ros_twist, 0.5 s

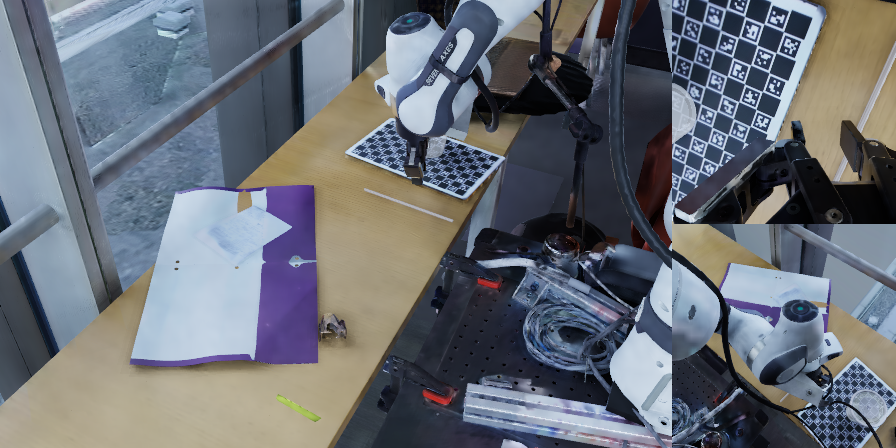R 501 -307 62, -4 -21 -98, -24 95 -20, 33. Camera 118 752 826, 37 -69 -63, -88 -48 0

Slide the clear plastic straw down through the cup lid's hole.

twist: {linear: {x: -0.024, y: 0.037, z: -0.021}, angular: {x: 0.31, y: -0.58, z: -0.36}}
gripper: {position: 0.034}
